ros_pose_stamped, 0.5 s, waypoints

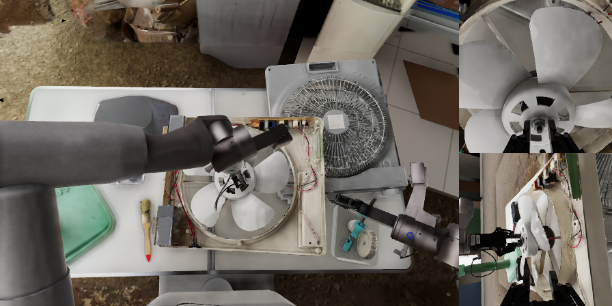R 277 -274 233, 47 76 -45, -8 -47 -88, 26. L 349 -42 167, 1 -11 -99, -89 -46 4, 24. Camera 158 3 979, 30 -4 -95, -1 -100 4
right_pose: {position: {x: 0.2772, y: -0.2744, z: 0.2334}, orientation: {x: -0.837, y: 0.157, z: -0.186, w: 0.491}}
right_gripper: {position: 0.0255}
left_pose: {position: {x: 0.3490, y: -0.0420, z: 0.1668}, orientation: {x: 0.853, y: -0.518, z: 0.031, w: 0.045}}
left_gripper: {position: 0.0236}

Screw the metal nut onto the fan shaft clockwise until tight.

right_pose: {position: {x: 0.2772, y: -0.2745, z: 0.2332}, orientation: {x: -0.837, y: 0.156, z: -0.186, w: 0.491}}
left_pose: {position: {x: 0.3496, y: -0.0425, z: 0.1667}, orientation: {x: 0.838, y: -0.543, z: 0.034, w: 0.041}}
left_gripper: {position: 0.0000}
